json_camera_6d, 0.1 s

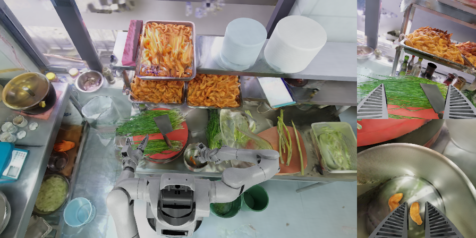R 147 278 1617, -25 17 95, 77 -56 30, 33. L -252 117 1322, 5 -64 76, 96 -18 -22, 119. Camera 1602, 2 -46 -89
{"right": {"position": [0.147, 0.278, 1.617], "rotation": [-0.583, -0.813, -0.011, 0.773, -0.559, 0.301], "gripper": 0.033}, "left": {"position": [-0.252, 0.117, 1.322], "rotation": [-0.278, -0.743, -0.609, 0.959, -0.180, -0.218], "gripper": 0.119}}

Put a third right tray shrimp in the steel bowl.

{"right": {"position": [0.146, 0.281, 1.617], "rotation": [-0.582, -0.813, -0.010, 0.773, -0.557, 0.303], "gripper": 0.035}, "left": {"position": [-0.252, 0.117, 1.322], "rotation": [-0.278, -0.743, -0.609, 0.959, -0.180, -0.218], "gripper": 0.119}}
